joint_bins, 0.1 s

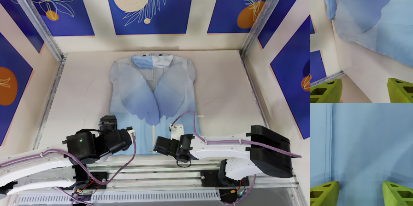R joints 72 82 39 -36 27 69, 150 -98 28, 48 1 -88, 1 -100 0, 45. L joints -71 55 47 -58 -48 32, 183 162 186, 79 -1 -62, -62 2 -79, 48. Camera -116 -7 857, 51 0 -86, -2 -100 -1

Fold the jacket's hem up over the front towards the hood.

127 127 129 127 127 128 0 128 128 128 128 128 128 131
